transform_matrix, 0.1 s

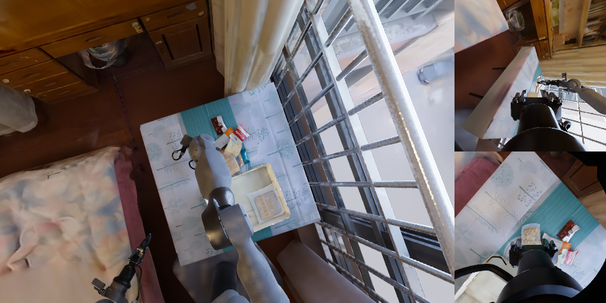R 545 -337 37, -1 0 -100, 41 -91 0, 64. L 416 48 156, 38 -82 -43, 18 -39 90, 46. Camera 413 -333 1361, 7 -6 -100, -62 -79 1
right matrix: 0.910 0.414 -0.006 0.545 0.414 -0.910 -0.001 -0.337 -0.006 -0.001 -1.000 0.037; gripper: 0.064
left matrix: 0.907 0.183 0.379 0.416 0.420 -0.387 -0.820 0.048 -0.004 0.904 -0.428 0.156; gripper: 0.046

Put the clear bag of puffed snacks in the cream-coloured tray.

right matrix: 0.879 0.476 -0.017 0.520 0.477 -0.879 0.007 -0.330 -0.011 -0.014 -1.000 0.075; gripper: 0.060
left matrix: 0.908 0.181 0.379 0.416 0.420 -0.386 -0.821 0.048 -0.003 0.904 -0.427 0.157
